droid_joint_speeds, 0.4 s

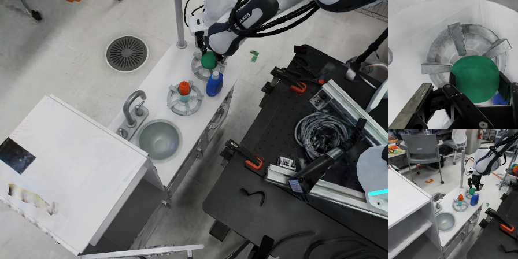R joints -31 78 15 -79 -26 154 -92, 613 -168 59, 0 7 -100, -100 3 0, 56. Camera 283 408 1081, 20 -29 -94, -82 -57 0

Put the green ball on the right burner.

[0.00, -0.02, 0.00, -0.02, 0.00, 0.02, 0.00, 0.04]
